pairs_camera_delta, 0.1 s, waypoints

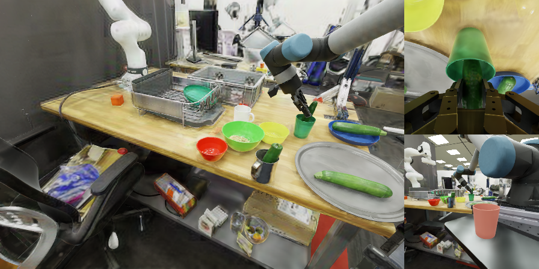R 421 -94 787, 59 79 19, 41 -49 77, 27. Camera 454, 2 -84 -54

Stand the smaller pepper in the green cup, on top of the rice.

position x=+0 y=+4 z=+1 rotation rx=+0.1 ry=-0.4 rz=+0.8 grip=+17
